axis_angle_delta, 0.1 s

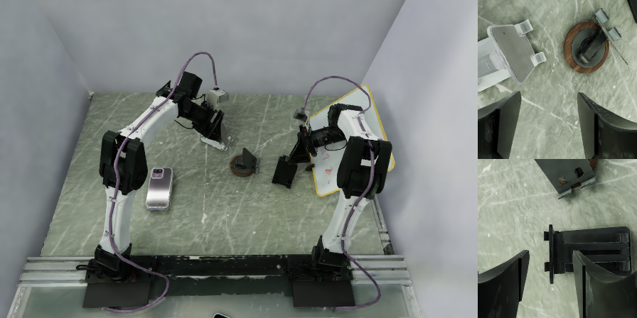R 350 -235 118, 1 85 -53, 81 -32 -49, 45. L 438 31 122, 16 -66 -73, -77 -55 33, 59. Camera -172 -12 954, 52 -4 -85, -1 -100 4

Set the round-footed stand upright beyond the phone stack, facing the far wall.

right position: 0.0 0.0 0.0; gripper: 4.4
left position: -2.7 -3.6 1.5; rotation: -0.17 -0.51 -0.84 23.2; gripper: 8.0
